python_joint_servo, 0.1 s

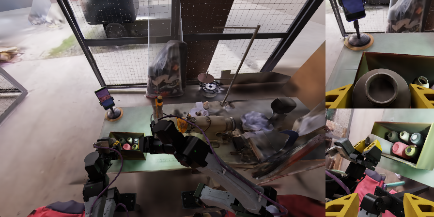R joints 52 67 82 -53 -8 50, 180 41 671, 36 70 -62, 25 -71 -66, 41. L joints 12 26 19 -12 11 3, 257 253 531, 95 1 -30, 1 -100 1, 53. Camera -59 -34 1196, 64 -1 -77, -3 -100 -2
right.servo_j([0.905, 1.177, 1.428, -0.929, -0.144, 0.874])
right.gripper.move(0.041)
left.servo_j([0.211, 0.446, 0.339, -0.206, 0.196, 0.050])
left.gripper.move(0.053)

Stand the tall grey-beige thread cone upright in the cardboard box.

left.servo_j([0.213, 0.446, 0.339, -0.206, 0.198, 0.053])
left.gripper.move(0.018)
